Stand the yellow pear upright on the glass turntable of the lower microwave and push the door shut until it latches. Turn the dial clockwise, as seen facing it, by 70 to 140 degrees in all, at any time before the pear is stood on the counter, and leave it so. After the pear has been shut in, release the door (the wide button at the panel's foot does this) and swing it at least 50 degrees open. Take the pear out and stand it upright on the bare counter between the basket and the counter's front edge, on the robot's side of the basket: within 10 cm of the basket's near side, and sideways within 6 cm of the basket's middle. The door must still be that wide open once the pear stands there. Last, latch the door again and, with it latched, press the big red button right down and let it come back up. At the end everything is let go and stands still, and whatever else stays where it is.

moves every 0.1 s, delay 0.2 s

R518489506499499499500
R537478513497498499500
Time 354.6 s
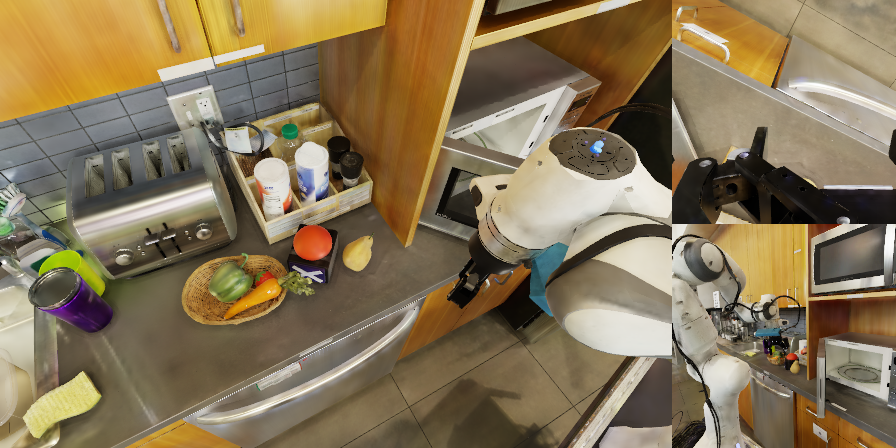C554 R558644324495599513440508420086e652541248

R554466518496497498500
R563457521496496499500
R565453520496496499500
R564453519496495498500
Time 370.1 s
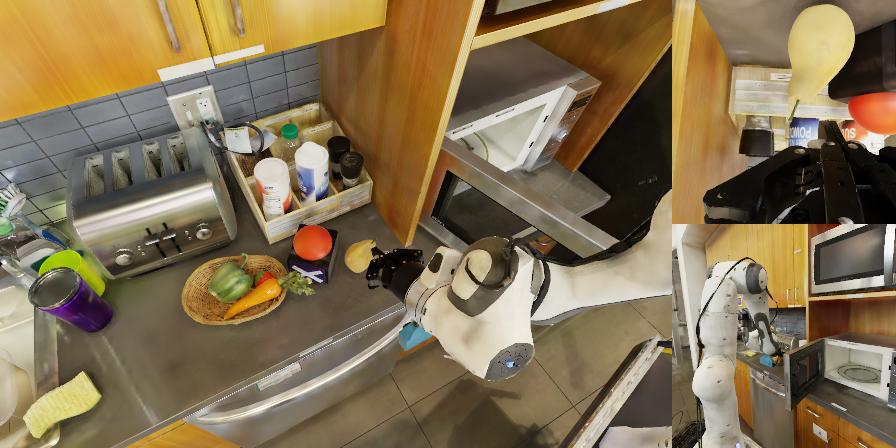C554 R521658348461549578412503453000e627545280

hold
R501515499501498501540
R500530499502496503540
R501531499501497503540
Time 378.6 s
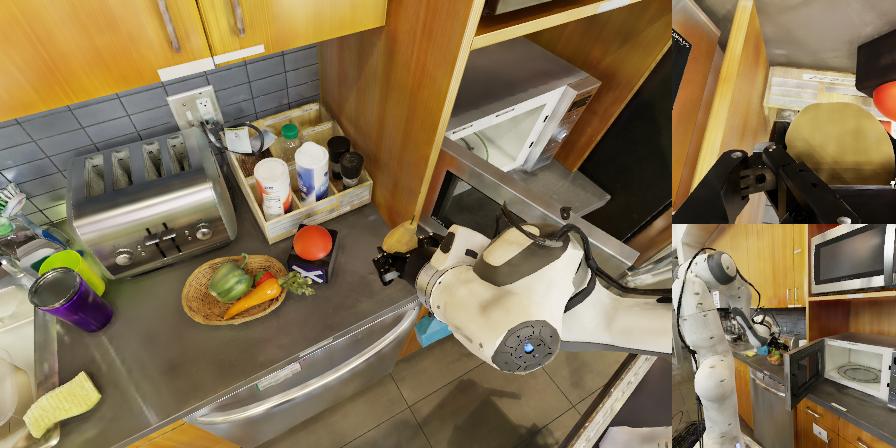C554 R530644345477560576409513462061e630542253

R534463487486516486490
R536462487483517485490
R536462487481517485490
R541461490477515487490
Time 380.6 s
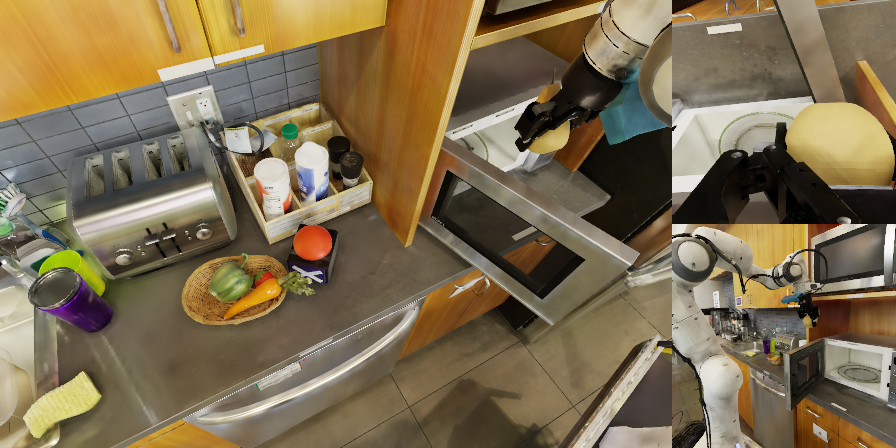C554 R584599366494597524406503466061e649541246

R510527513496491512490
R511532518497490513490
R507530512496491510490
R505533513498492510490
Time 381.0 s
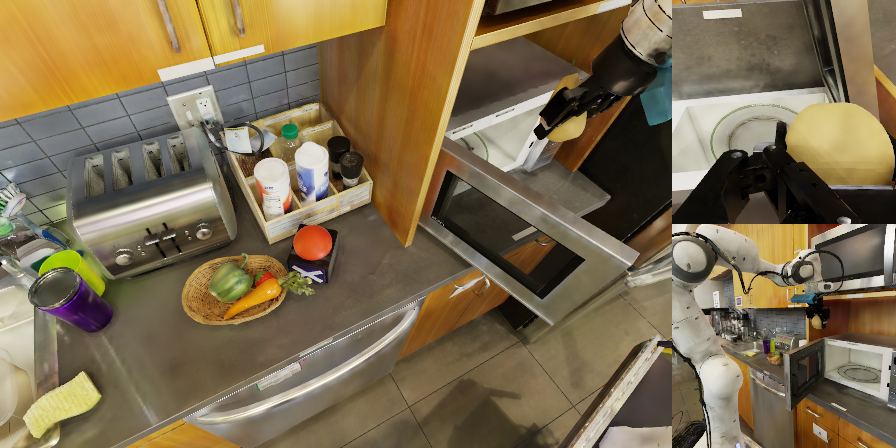C554 R593601373482596522409492459061e651541248

R502536515500491511490
R502541518502490513490
R500537512501492510490
R500539513502493510490
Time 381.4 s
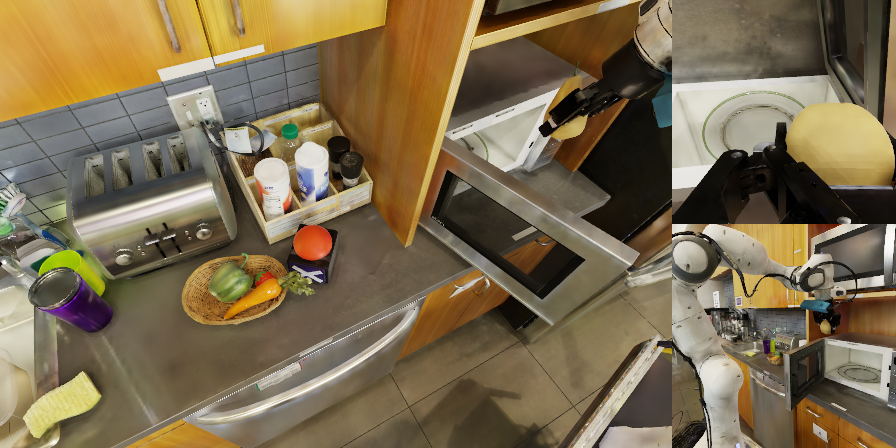C554 R599606382471593524414485452061e653541252

R498539515503492511490
R499542518504491513490
R498537513502493510490
R499539515503493510490
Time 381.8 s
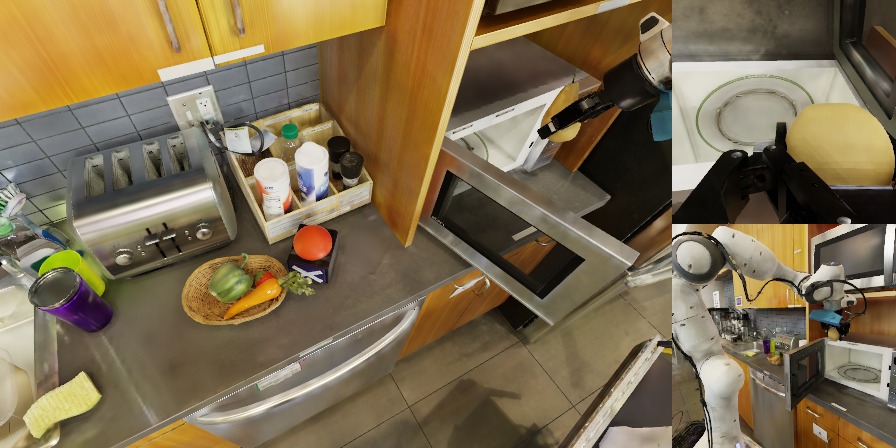C554 R603614389460587527419480445061e653541256

R496539517504492510490
R497542521506491512490
R496537515503493509490
R494540516505494508490
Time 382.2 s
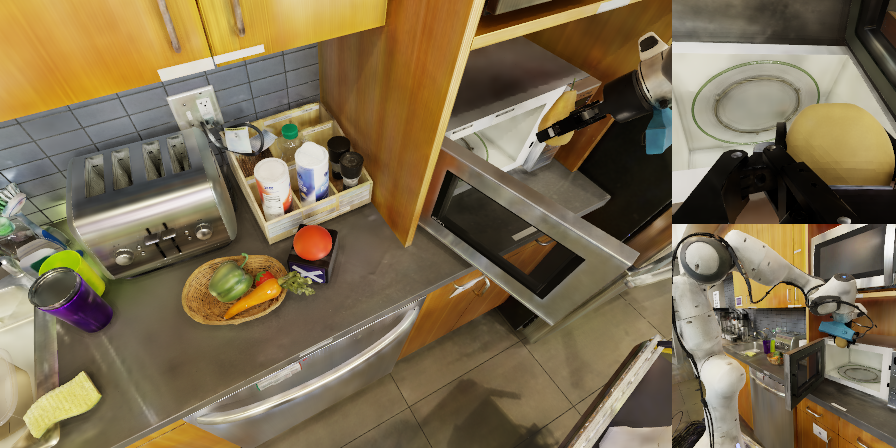C554 R607622397449580531425476438061e653541263

R490541518508494508490
R488542520510493509490
R487549520512494508490
R485552520514495506490
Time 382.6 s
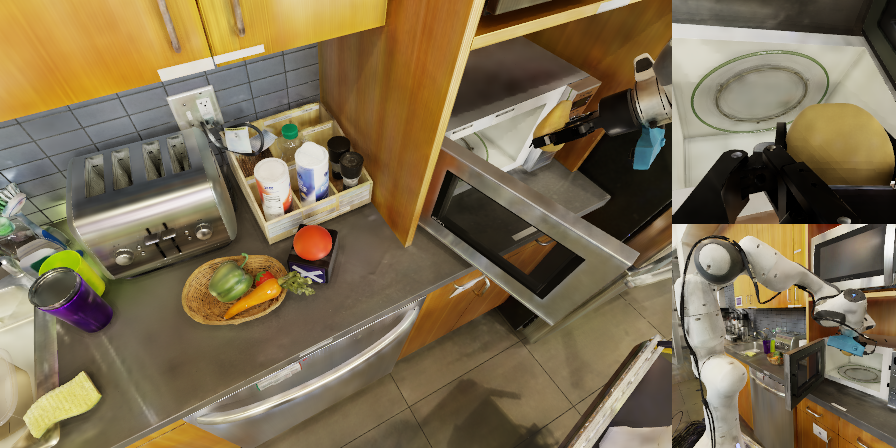C554 R609631403440572535431476432061e650542271

R483548517513495505490
R479548516514497504490
R475548516516497504490
R474543514515498504490
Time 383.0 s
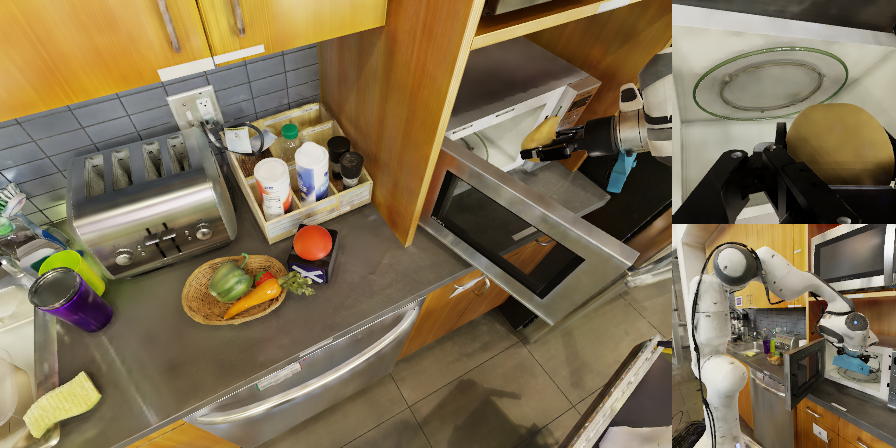C554 R609644409435562543435482426061e644543280

R469540518514499503490
R465537523513501504490
R462534529513502505490
R468526524509501504490
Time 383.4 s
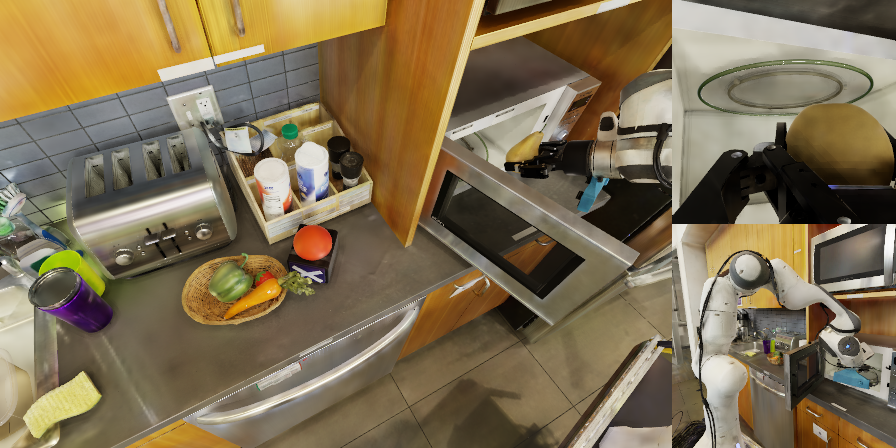C554 R605655413434553554434494425061e637547289

R468521528506503504490
R466514534504505504490
R462510540504507504490
R467510531503505503490
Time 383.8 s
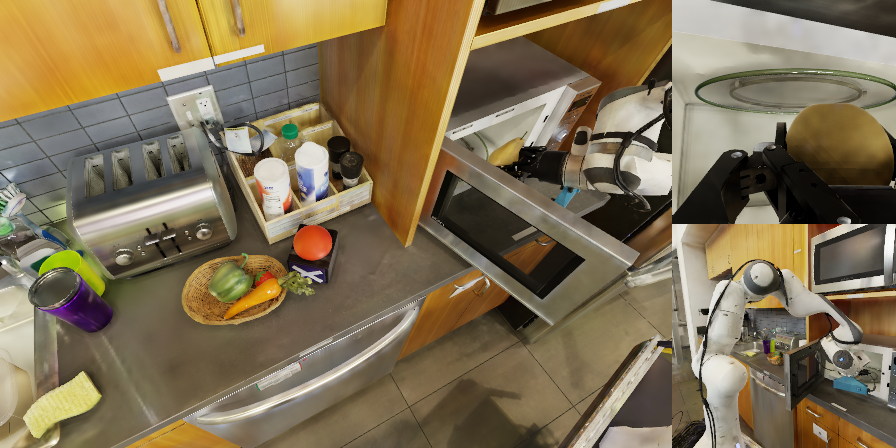C554 R599662420435546561431499428061e630552297

R466511532501506502490
R466511533500507502490
R467509532500507502490
R467511529499507503490
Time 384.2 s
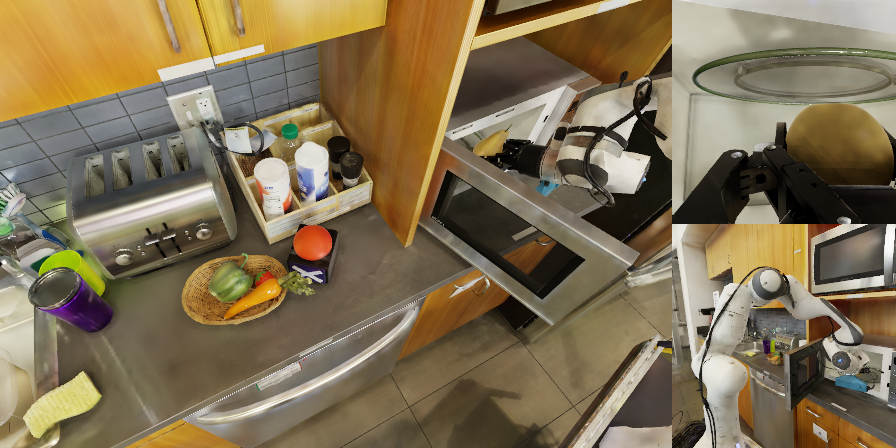C554 R592662430439542567426500432061e625556302

R469514525499506503490
R473515521499505503490
R477517516499504502490
R480519512499503502490
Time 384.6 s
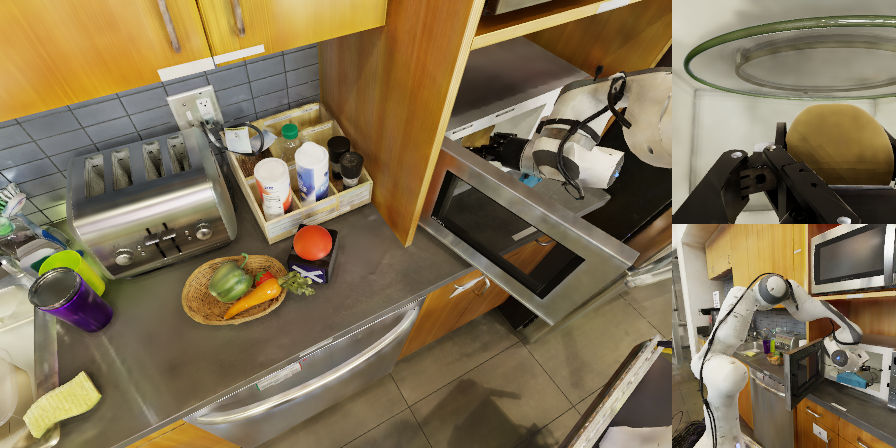C554 R586663437443541571422500438061e621560306

R482519509499502502490
R483516505
R485515503
R485515501
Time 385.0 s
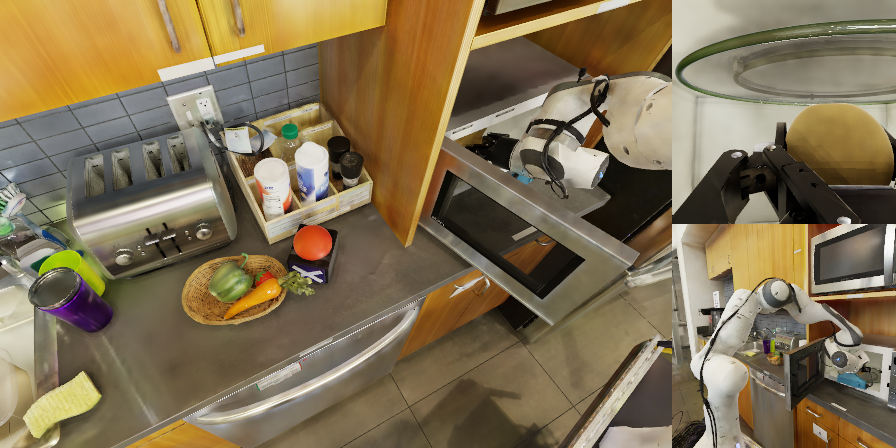C554 R584666441445541573420499440061e618563309

R485515500
R485516500
R485514500
R484511500
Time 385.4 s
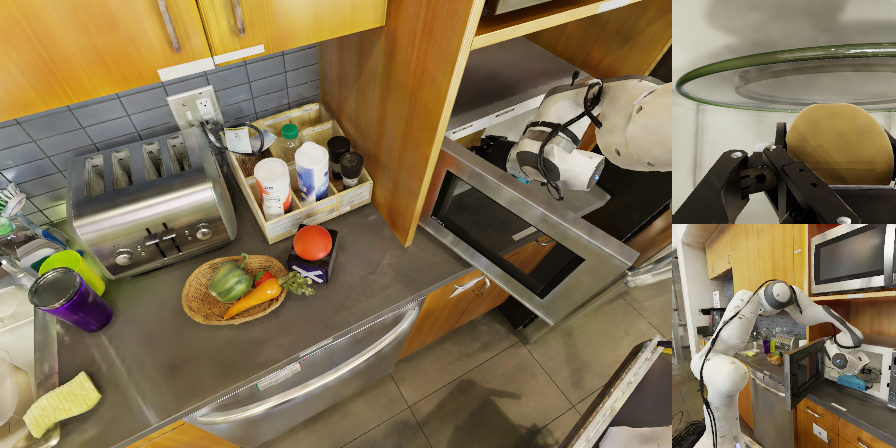C554 R584668442446541573420499441061e617565310

R484508499
R484506499
R484506499
R486506499
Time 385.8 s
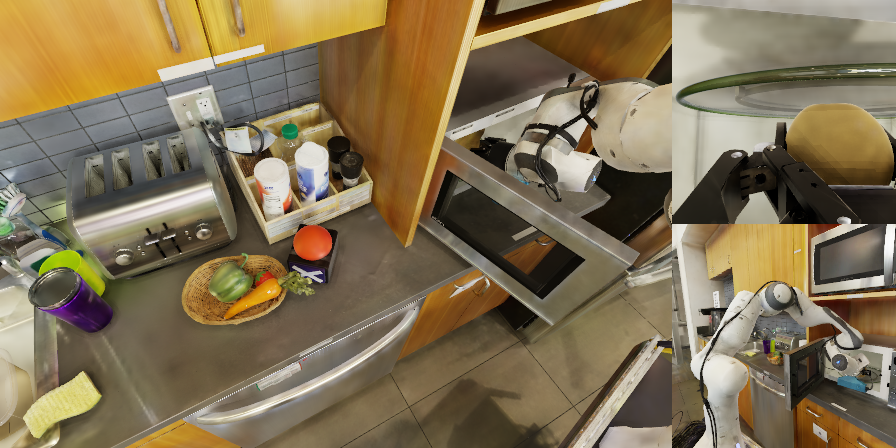C554 R584670442446542573419499441061e616566311

R490504499
R496502500
R499503499
R501503499
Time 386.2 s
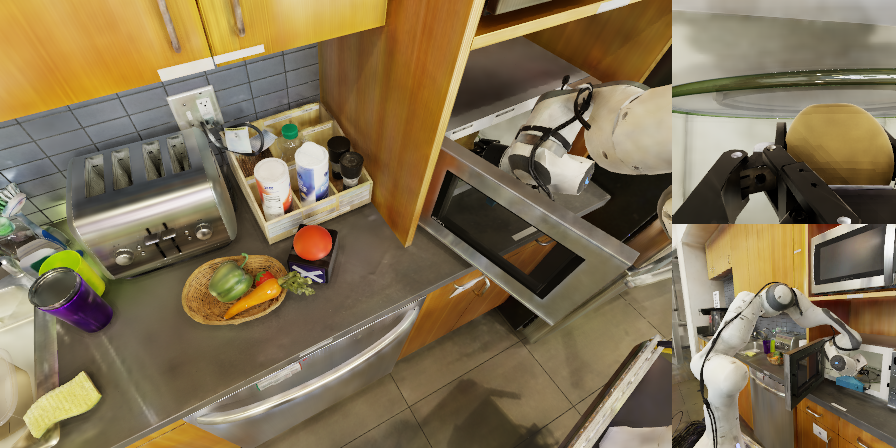C554 R580671442445541573420498440061e615567311

R501502499
R501502499
R501502499
R501502499
R501502499
R501502499
R501501499
R501501499
R501501499
R501501499
R501501499
R501501499
R501501499
R501501499
hold
R501501499499500500525
R501501499499500500525
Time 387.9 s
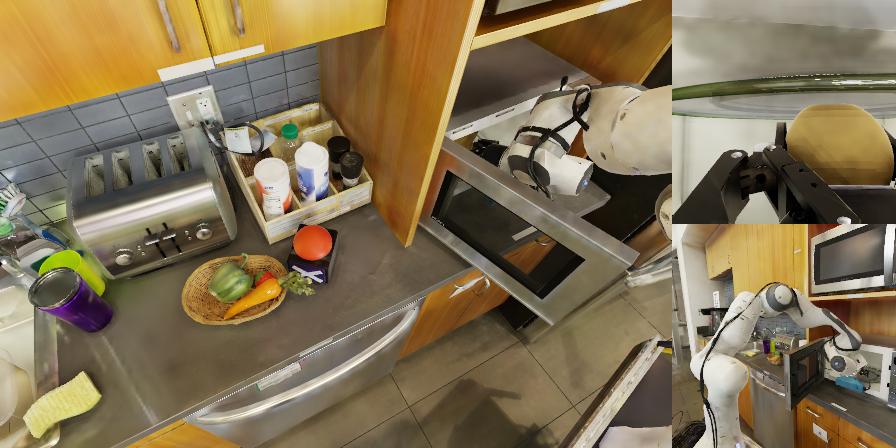C554 R580671442445540573420498440061e615567311

R501501499499500500525
R501499500500500500519
R499494501500500500509
R498491502
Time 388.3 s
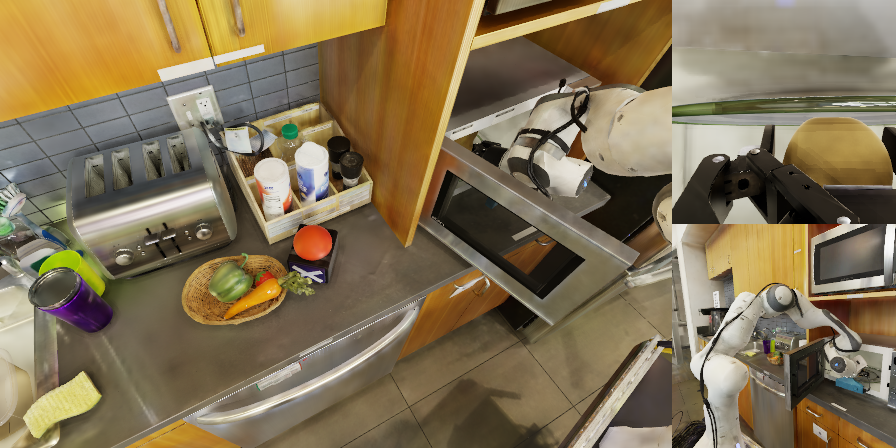C554 R580673441445541573420498440081e614568311

R498491502
R497491501
R498493501
R499496500
